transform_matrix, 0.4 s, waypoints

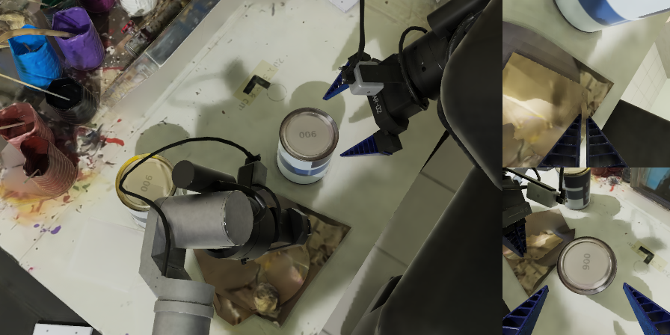R 262 -179 135, 47 53 -71, 75 -66 0, 103. L 211 -11 46, -31 -45 -84, -62 -57 54, 8. Camera 139 222 937, 22 -30 -93, -81 -59 0
right matrix: 0.470 0.748 0.469 0.262 0.527 -0.664 0.530 -0.179 0.708 -0.002 -0.706 0.135; gripper: 0.103
left matrix: 0.718 -0.623 -0.311 0.211 -0.688 -0.568 -0.451 -0.011 0.104 0.538 -0.837 0.046; gripper: 0.008

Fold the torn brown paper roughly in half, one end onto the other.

right matrix: 0.471 0.746 0.471 0.262 0.525 -0.666 0.530 -0.180 0.709 -0.002 -0.705 0.135
left matrix: 0.718 -0.621 -0.314 0.211 -0.689 -0.570 -0.448 -0.013 0.099 0.537 -0.837 0.032; gripper: 0.026
